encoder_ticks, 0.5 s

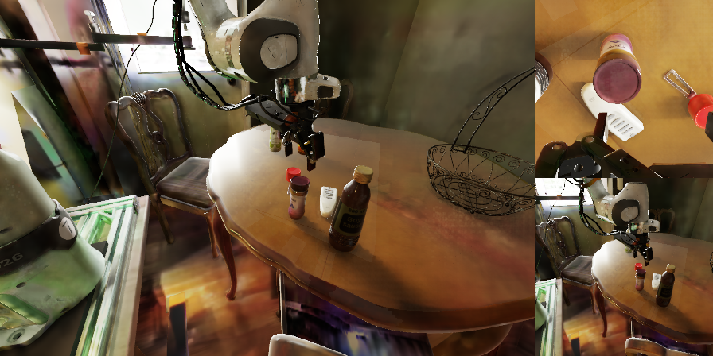R joints 9 9 2 -141 -3 160 2, 515 100 150, 16 2 -99, -18 98 -1, 88. Camera 257 -315 414, 31 78 -55, 93 -36 1
2146,2145,2074,443,2014,3870,2076,88

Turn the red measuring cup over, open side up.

2193,2241,2102,561,1993,3828,2093,88
